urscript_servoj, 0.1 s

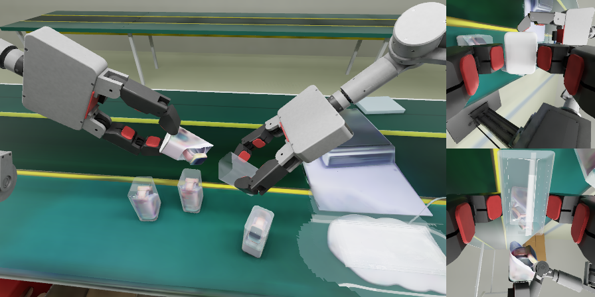R joints 23 71 -17 -65 -30 -64 -57, 538 -41 148, -4 70 -71, -100 -4 2, 50. L joints -159 -76 103 -83 -88 111 -54, 530 133 279, -1 -81 -58, -10 -58 81, 39. Torso joints 413. Base. Head 0 42. Camera 134 2 601, 74 0 -67, 0 -100 -1
servoj([0.4025, 1.2410, -0.2889, -1.1349, -0.5240, -1.1227, -0.9909]) # right
rq_move(134) # right
servoj([-2.7786, -1.3244, 1.7919, -1.4412, -1.5319, 1.9306, -0.9495]) # left
rq_move(162) # left
set_torso([0.413])
set_base([0.000, 0.000, 0.0000])
set_head([-0.0002, 0.7339])

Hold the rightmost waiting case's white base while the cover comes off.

servoj([0.2545, 1.1098, -0.2444, -1.2171, -0.4660, -1.0033, -1.1634]) # right
rq_move(159) # right
servoj([-2.7672, -1.3261, 1.7737, -1.4512, -1.5306, 1.9320, -0.7523]) # left
rq_move(186) # left
set_head([-0.0004, 0.7321])
